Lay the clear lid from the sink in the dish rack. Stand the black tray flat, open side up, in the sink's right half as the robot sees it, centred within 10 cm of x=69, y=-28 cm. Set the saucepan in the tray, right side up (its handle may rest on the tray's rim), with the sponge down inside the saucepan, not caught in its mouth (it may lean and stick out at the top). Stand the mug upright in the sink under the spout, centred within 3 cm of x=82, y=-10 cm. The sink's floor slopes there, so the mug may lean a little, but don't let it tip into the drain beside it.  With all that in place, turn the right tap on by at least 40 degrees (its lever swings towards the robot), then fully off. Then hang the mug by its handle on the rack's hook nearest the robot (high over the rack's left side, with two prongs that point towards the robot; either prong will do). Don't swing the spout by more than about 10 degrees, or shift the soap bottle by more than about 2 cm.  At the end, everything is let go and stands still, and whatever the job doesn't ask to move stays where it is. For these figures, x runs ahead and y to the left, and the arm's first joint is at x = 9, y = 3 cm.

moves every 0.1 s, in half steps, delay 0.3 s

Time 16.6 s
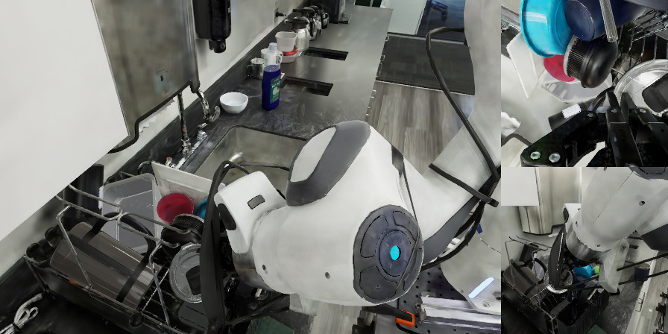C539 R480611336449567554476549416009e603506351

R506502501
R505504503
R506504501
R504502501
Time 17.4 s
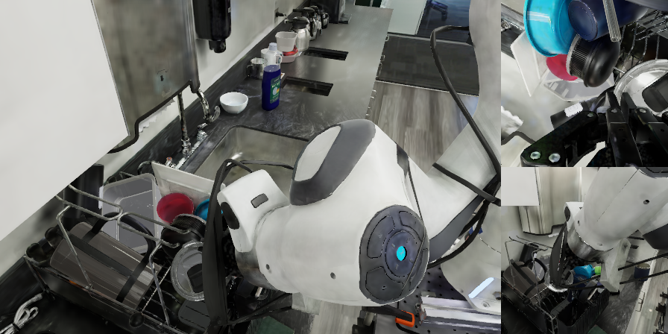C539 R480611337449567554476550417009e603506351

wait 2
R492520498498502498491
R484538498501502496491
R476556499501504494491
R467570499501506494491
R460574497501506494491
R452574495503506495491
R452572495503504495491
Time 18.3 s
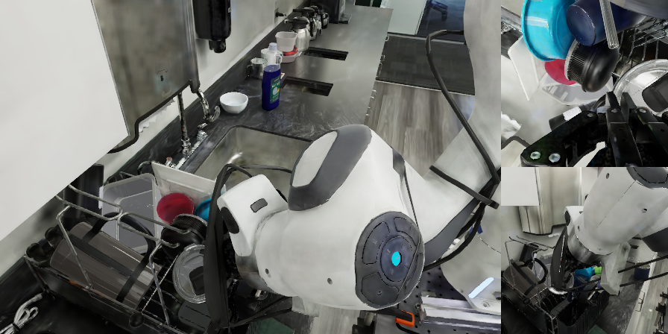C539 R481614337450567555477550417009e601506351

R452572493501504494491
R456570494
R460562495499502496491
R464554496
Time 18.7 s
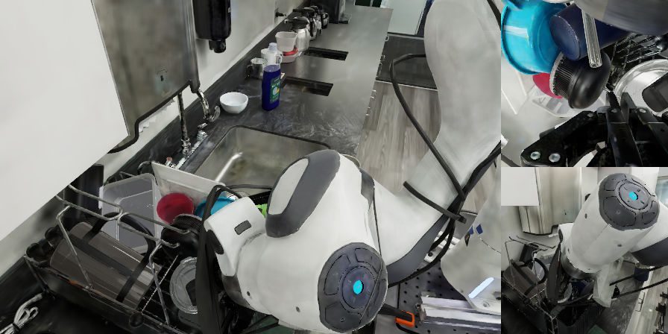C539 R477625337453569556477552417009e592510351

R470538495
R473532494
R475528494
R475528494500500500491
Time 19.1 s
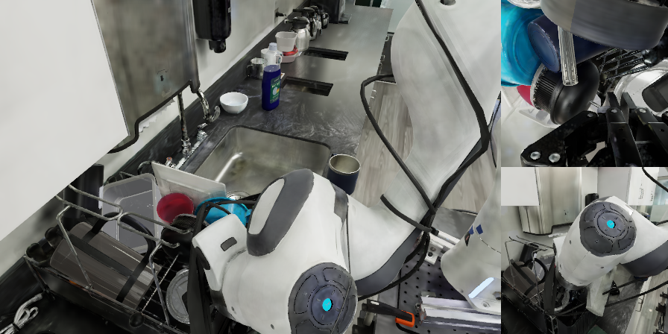C539 R475632338455570556478552417009e585513351

R475530494
R475532494498500500491
R475532494
R477528495
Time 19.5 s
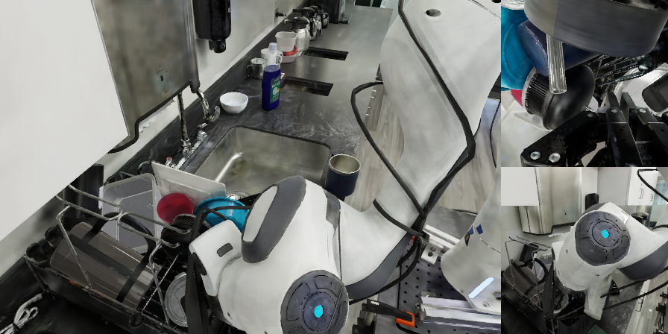C539 R474634338455570556478552417009e583515351

R477524493
R479518493
R479516491
R479514491
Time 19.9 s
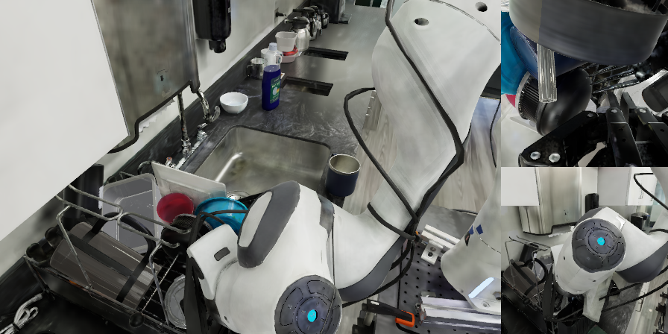C539 R473637338456570556478552418009e581516351

R481514494
R483514494
R489512495
R493506496
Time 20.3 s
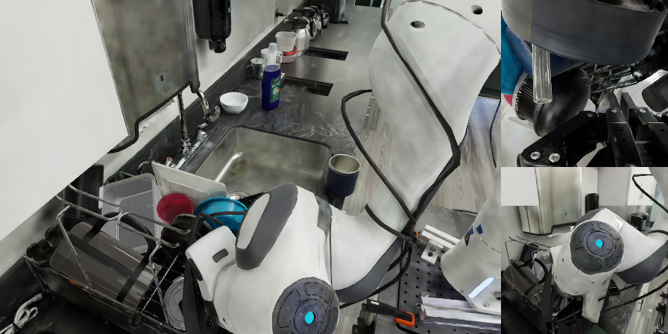C539 R472637337456570556478552417009e580517351

R497502497
hold
R502496500
R504496501
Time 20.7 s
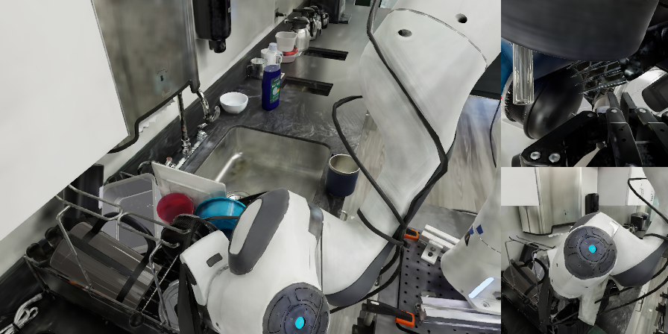C539 R470639337456570555478551417009e578518351

R504496501
R503496503
R503496503
R503496503
R503496503
R504496501
R504496501500498500514
R504496501500498498511
R503496503500500498511
R505498503
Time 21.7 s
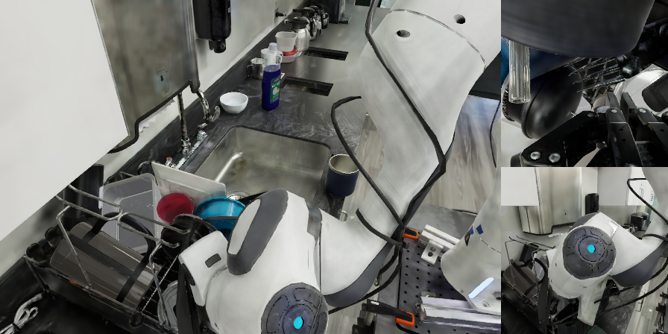C539 R470639337456571555478551417009e578518351

R505502503
R505502503
R506502501
R504502501
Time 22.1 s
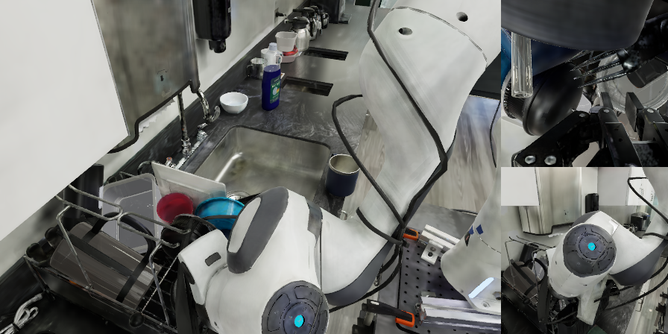C539 R470638337455570555478551417020e578518351

hold
hold
hold
R510468500502502502500
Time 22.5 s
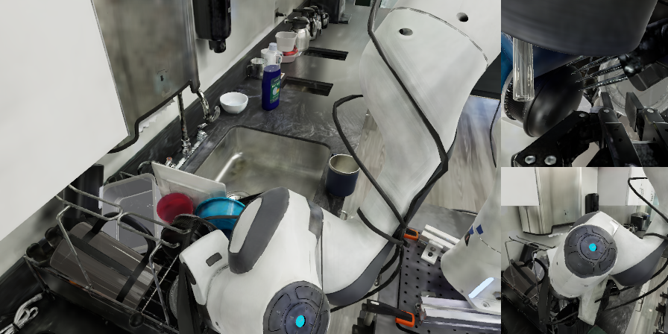C539 R470639337455570555479551417020e579518351

R519434498503504505500
R533400497503502505500
R548376494503502505500
R568362499504500501500
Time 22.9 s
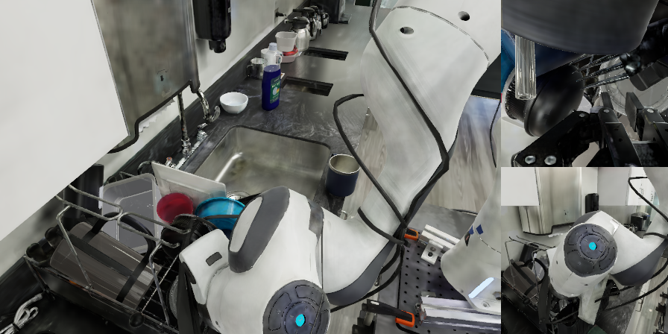C539 R470637337455570555478551417020e581516351

R581358504502500498500
R590376530497506495507
R590398555491512496507
R581436580487520495518
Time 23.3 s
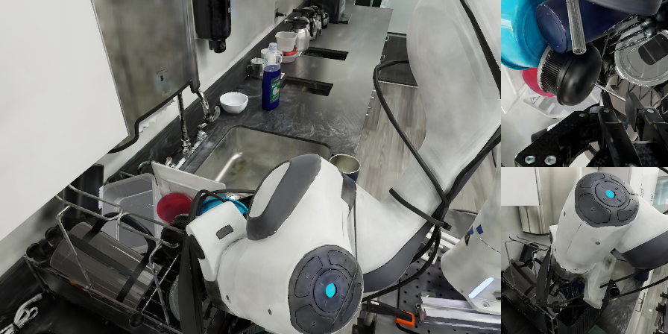C539 R476618335455571554478550416020e594509351

R567466593484522497513
R555490594482524498510
R536502569484518498500
R533504565484518498512
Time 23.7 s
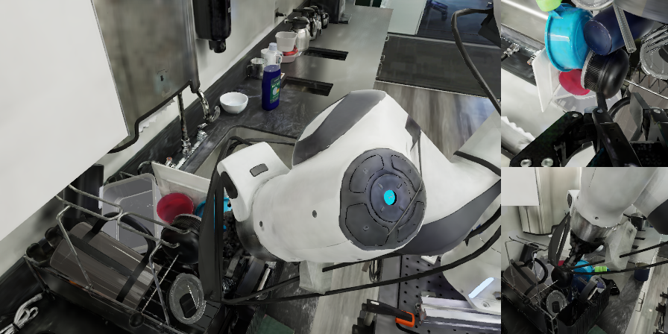C539 R487606342460574554473547416034e610504352

R532504567482518498512
R534502575480520500510
R528500566484516500500
R530498568484518500513
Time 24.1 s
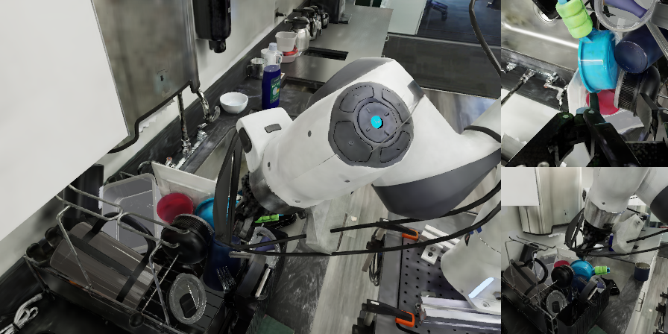C539 R495605355469580552463540416052e620502354

R534500569484520500513
R536500578482522500510
R528500566485516501500
R528506568484518500513
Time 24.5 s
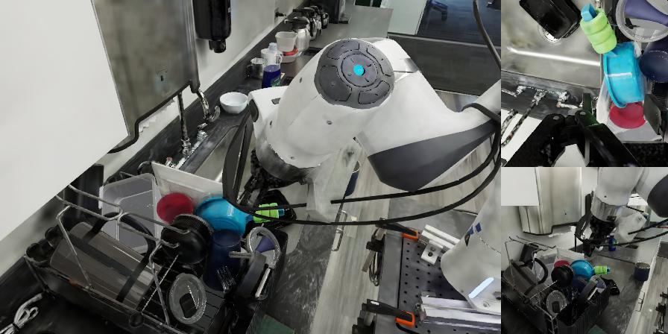C539 R499605365474584548455533417060e624502355

R527512570482520500513
R530516576480524498510
R527528582478526497511
R523538581478526497509
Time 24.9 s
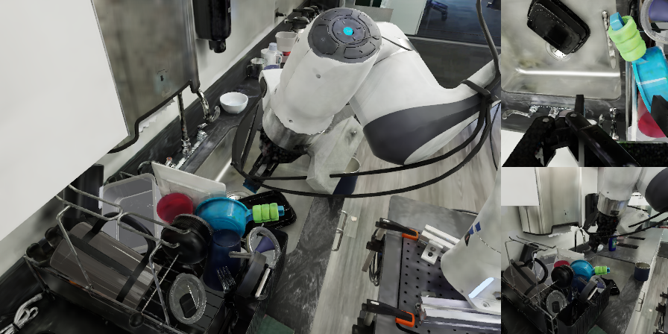C539 R504606376480588543446526420073e628502356

R519542572480524500509
R512556566482522498500
R506568563482522498500
R501574558484520497500
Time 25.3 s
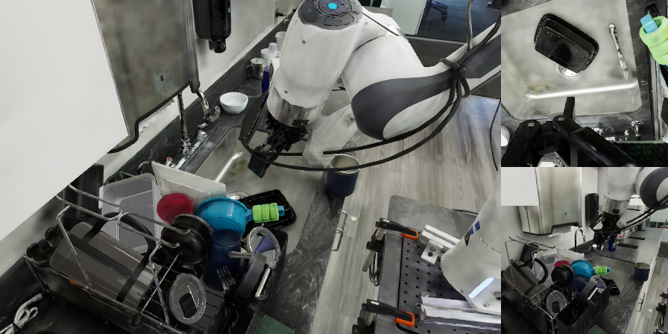C539 R510609388486593535436518426086e629502358

R494586554484520497500
R491592549484520497500
R488598546484520497500
R486580536488514497500
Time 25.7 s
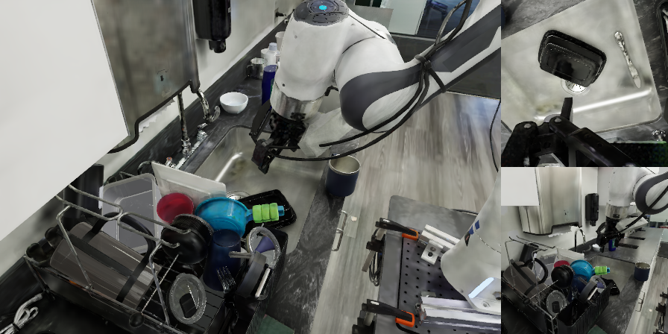C539 R514617397490596527428512432088e626502360

R483580537488514497500
R482584537486516497500
R480592543486518497500
R479580540489514495500
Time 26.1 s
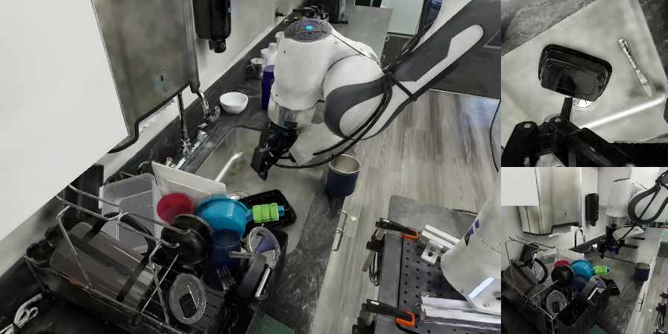C539 R514628403493598520421507439088e617503364

R478586542489514495500
R476590542489516495500
R475598546487518495500
R477586540489514495500
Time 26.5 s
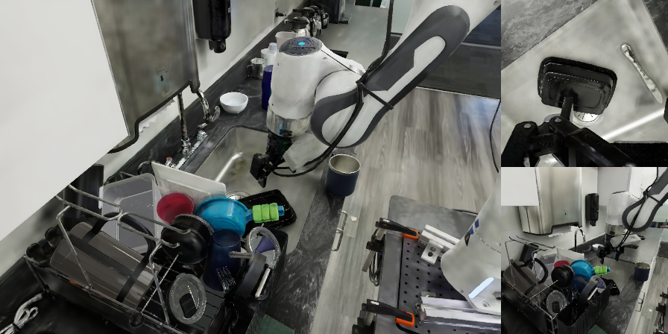C539 R515639407495599514417503445088e608504367

R476592542489514495500
R476596542489514495500
R476604542486516497500
R478590534488514497500
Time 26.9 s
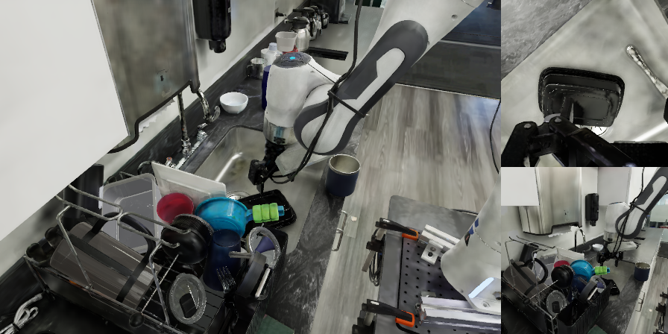C539 R515650412497600508412501452088e598508371

R475596529491510496500
R474600525493508496500
R472606523492506498500
R473596519492504498500
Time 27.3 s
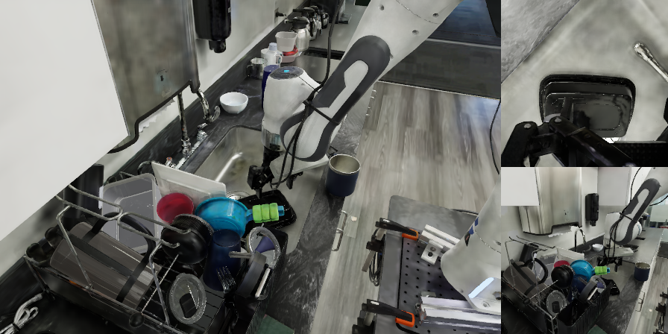C539 R515661417499600502409500460088e589513377

R474592515494502499500
R475582513
R476574507
R476566505
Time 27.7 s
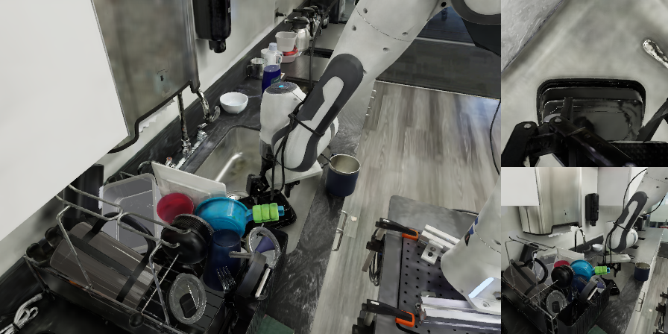C539 R514674421500600500407500463088e580520382

R479560503
R479552501
R481548502
R482544500
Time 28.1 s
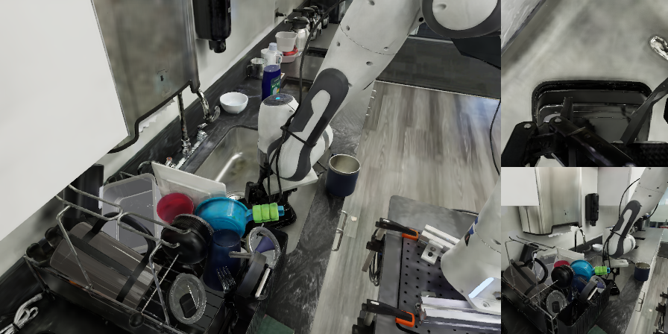C539 R513680422500600500407500463088e576525385

R482544500
R484544498
R484540498
R484534497
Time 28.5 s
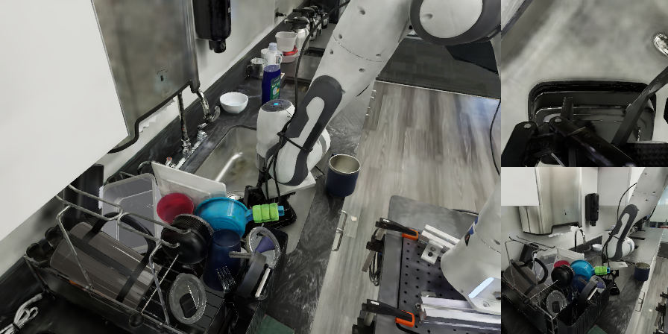C539 R513684423500600500407500463088e573528386

R484528497
R485526495
R487524495
R489522495
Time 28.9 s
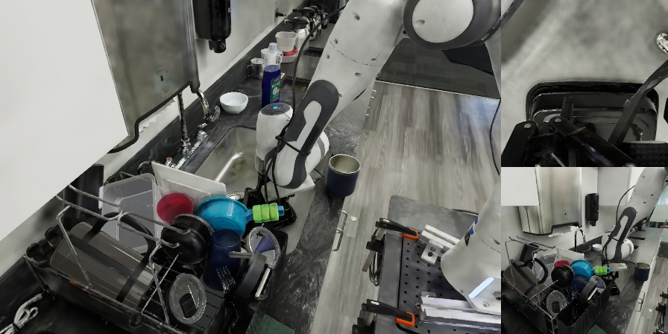C539 R512686423500600500407500463088e572529387

R492516498
R496510501
hold
hold
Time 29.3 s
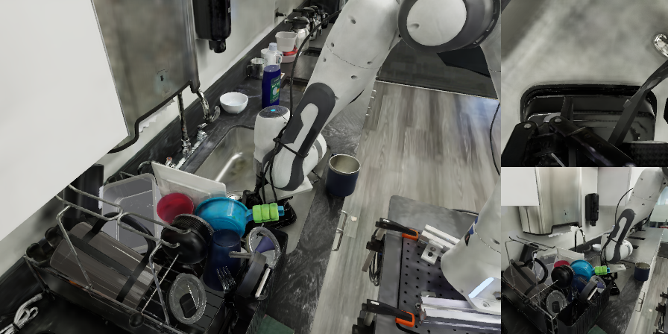C539 R511689422500600498407499463088e571531389

R502494498
R502494498
R502494498
R502494498
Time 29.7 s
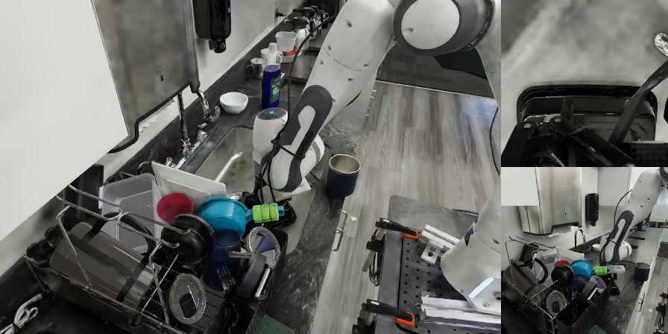C539 R510690423500600498407499463088e569533390

R502494498
R502494498
R502494498
R502494498
R500526500
R498556500
R496586501500502500500
R495582503
R492590506
R490592508
R484582517502500498500
R482570527
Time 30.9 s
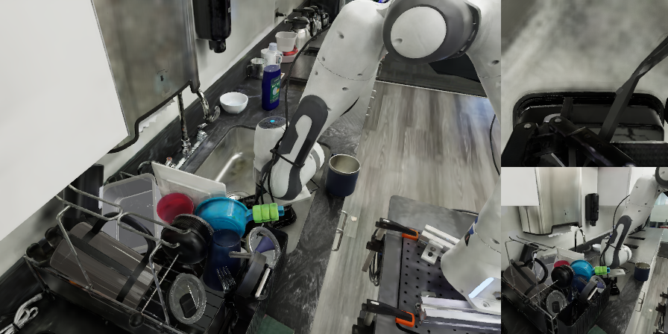C539 R511698422500600498407499463088e566538391

R470550553504510499500
R462534578504520499500
R469524567502520498500
R470522571501526496500
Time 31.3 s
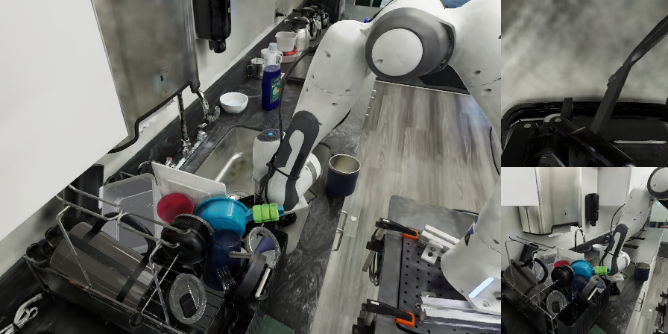C539 R510706424500600499407500464088e563545393

R471522575499530496500
R474522570499530496500
R474524578499532496500
R477524583497536495500
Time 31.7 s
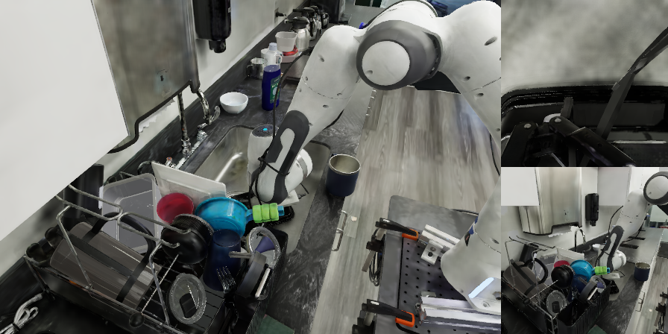C539 R505706435498600501403499474088e562549396

R481526576497532493500
R484526580497534493500
R485526587499536496500
R487526575499532496500
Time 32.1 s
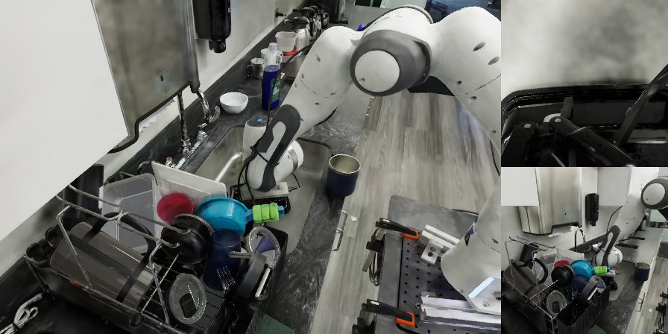C539 R501706447498600501401498489088e561553398

R492526582499534496500
R495526585497536495500
R497524577497532493500
R500524582497534495500
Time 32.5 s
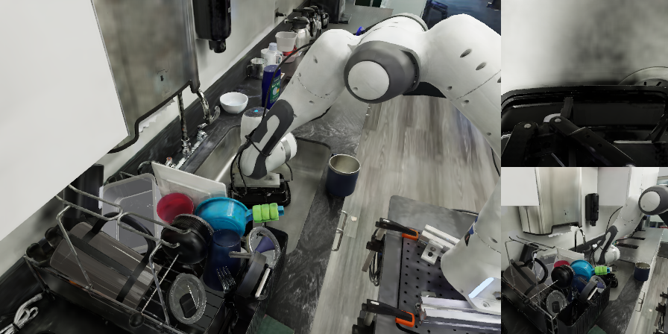C539 R500706457498600501400498502088e561557401

R503526587499536496500
R503526568499530496500
R509526572499530494500
R511526570497530493500
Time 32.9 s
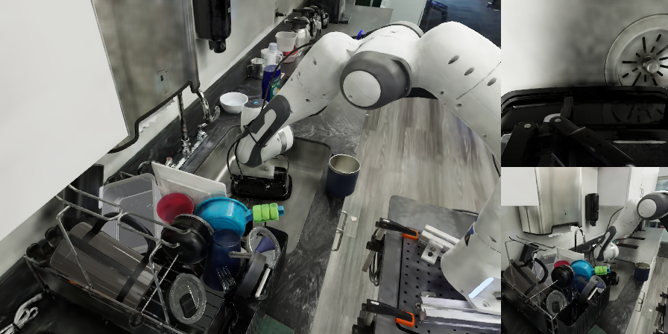C539 R500706469498600500402498518088e562563405

R508524555497524493500
R502524527508502494490
R498524498516482493490
R497524479523468491482
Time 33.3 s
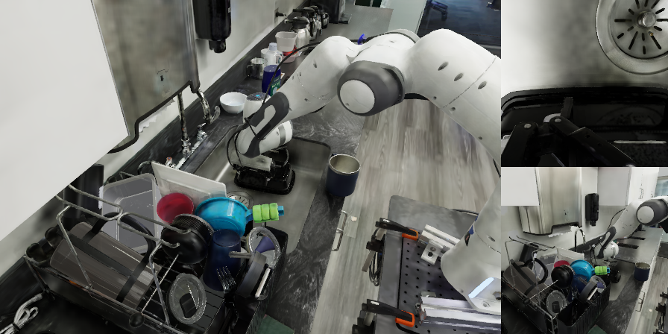C539 R502706480499600500405499531088e563567408

R503522470529458488490
R510518465532454487482
R516512465534452487490
R521504470526450483488
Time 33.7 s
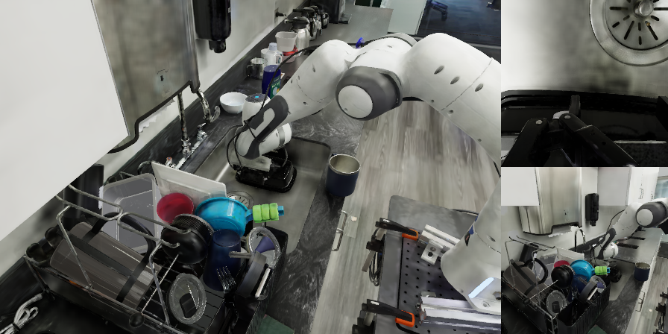C539 R500708481498600506403497525071e562569407

R526498475521448480500
R526492483515448479495
R526490492513448478500
R526492494513448478500
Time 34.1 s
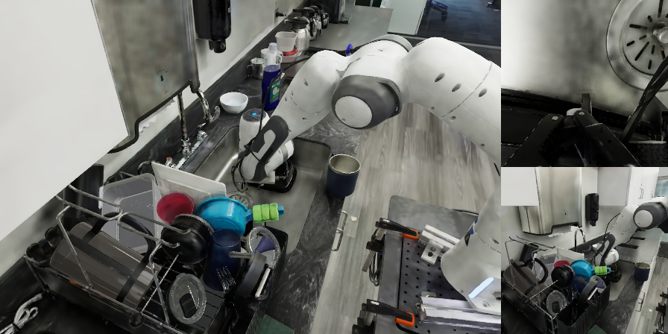C539 R499711477499598521400500499054e558568401

R524494493513446476500
R521496490512446476500
R519496488512446476500
R517496489510446476494
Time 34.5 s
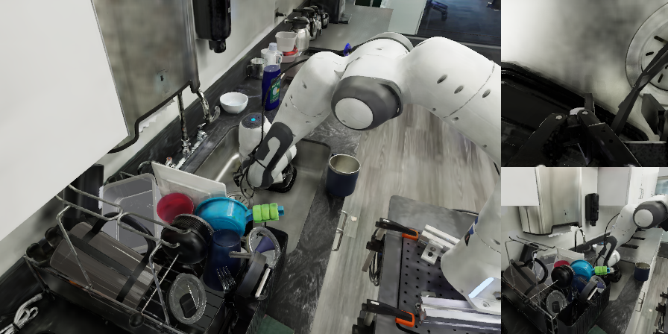C539 R501710476501597526403507477052e557567399

R518496492508446475494
R518496492504448474494
R518496492502448474500
R518496492500448473500
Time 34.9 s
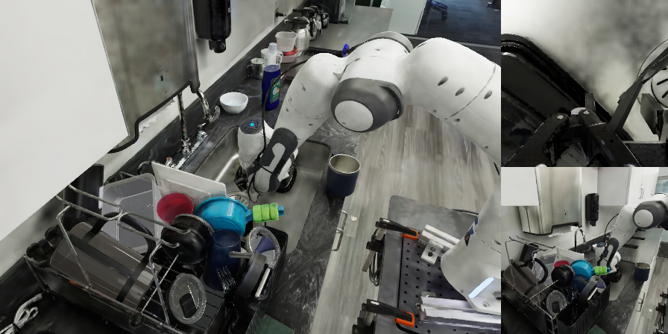C539 R502710476504595530413518454048e556567397

R518496492498448471500
R520496492495450468500
R518496492495450468500
R515496495494450470494
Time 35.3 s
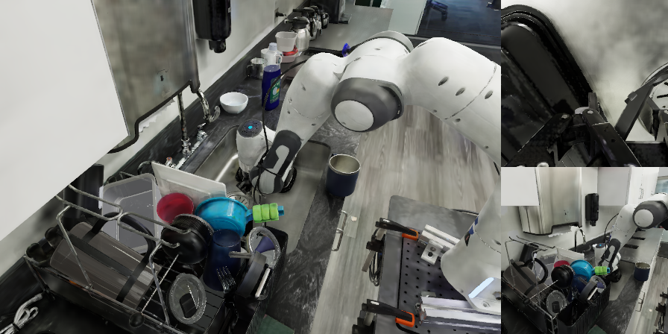C539 R503710475505594533432528432044e556566397

R511498498494450470494
R510500500495464478500
R508500502497478485500
R506500501498488489500
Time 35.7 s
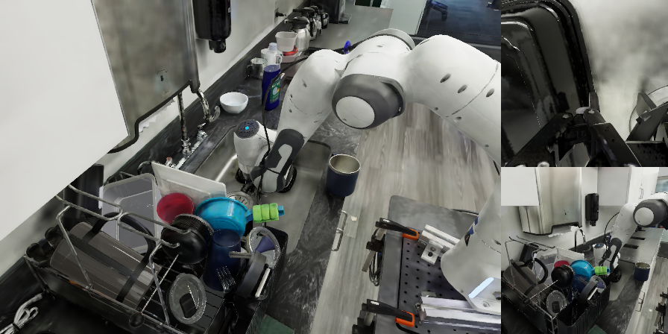C539 R504709474509594532452533418040e556566398

R506502501500494492500
R506502499500496492500
R506502499500496492500
R504500501
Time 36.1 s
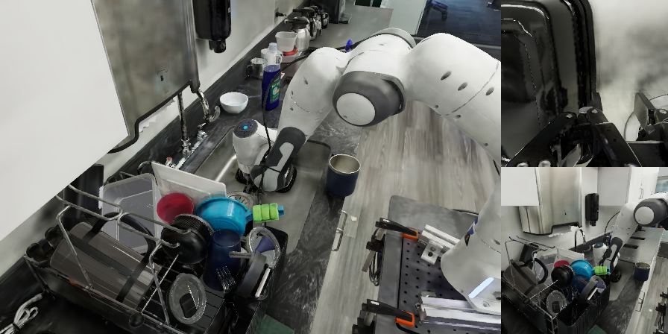C539 R504709474510594532463533413038e557565399

hold
hold
hold
hold
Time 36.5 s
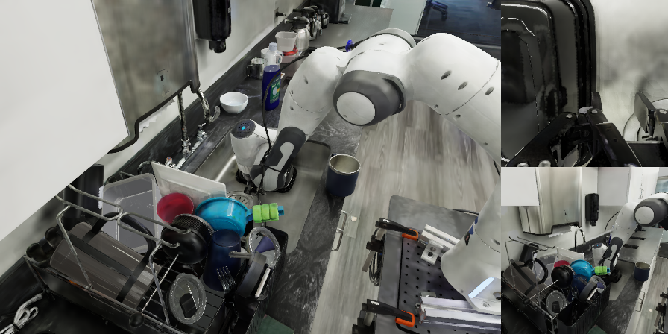C539 R505709474513594532466534412038e557565399

hold
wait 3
R502500517
R507500534504502501500
R509498543506500499500
